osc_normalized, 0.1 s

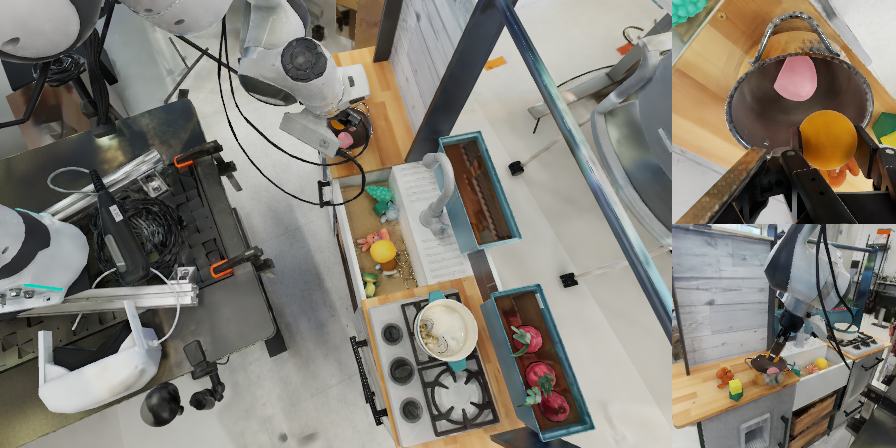R 646 153 105, 29 22 -93, -61 80 0, 40. Camera 450 -341 883, 11 30 -95, 93 -35 0

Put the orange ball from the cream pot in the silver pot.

[-0.002, 0.001, -0.001, 0.000, 0.000, 0.000, 0.99]
